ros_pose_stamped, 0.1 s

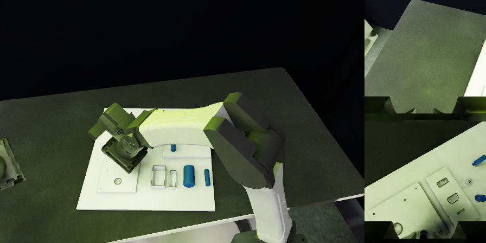R 301 72 34, 33 36 -87, 74 -68 0, 30. L 237 330 157, 62 21 -76, 32 -95 0, 31. Camera -115 1 703, 64 -13 -76, -19 -98 0
right_pose: {position: {x: 0.3007, y: 0.0724, z: 0.0335}, orientation: {x: -0.885, y: -0.389, z: -0.233, w: 0.103}}
right_gripper: {position: 0.0295}
left_pose: {position: {x: 0.2366, y: 0.3305, z: 0.1572}, orientation: {x: -0.926, y: -0.150, z: -0.342, w: 0.057}}
left_gripper: {position: 0.0307}

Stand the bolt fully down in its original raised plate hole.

right_pose: {position: {x: 0.2972, y: 0.0728, z: 0.0365}, orientation: {x: -0.886, y: -0.386, z: -0.236, w: 0.103}}
right_gripper: {position: 0.0291}
left_pose: {position: {x: 0.2366, y: 0.3307, z: 0.1574}, orientation: {x: -0.926, y: -0.150, z: -0.342, w: 0.056}}
left_gripper: {position: 0.0305}
